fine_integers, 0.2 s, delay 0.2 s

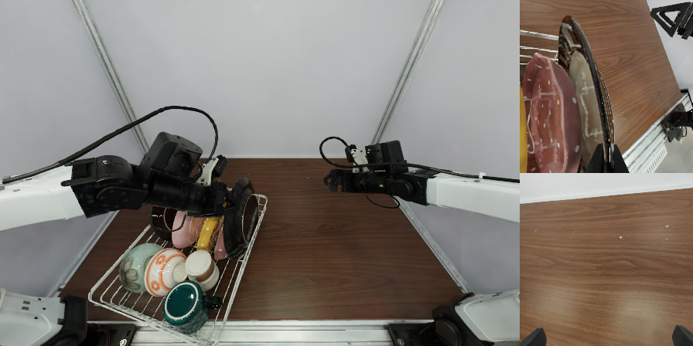R 382 -258 162, 73 28 -62, 18 -96 -22, 93. L 214 67 233, 35 -67 -66, -37 -74 56, 5. Camera -87 6 582, 77 0 -63, 0 -100 0
38209,-25754,16183,-26051,-1023,-11907,9320,21370,6707,23257,23526,-2984,6173,494

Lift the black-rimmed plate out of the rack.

38214,-25754,16195,-26048,-1023,-11912,9320,21148,8302,24436,22549,-2420,5630,0
